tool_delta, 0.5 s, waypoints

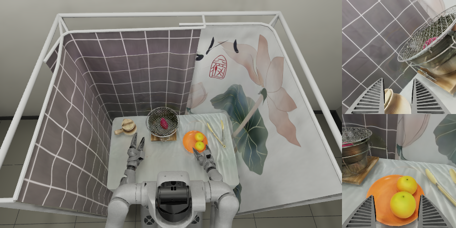R 221 1408 511, -17 54 82, 98 -2 22, 93. L -227 1349 574, 12 16 98, 68 71 -20, 61. Camera 1517, 0 87 49, 100 0 0

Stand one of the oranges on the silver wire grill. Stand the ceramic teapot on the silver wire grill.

R486510499500500501503 L456465509494486460517
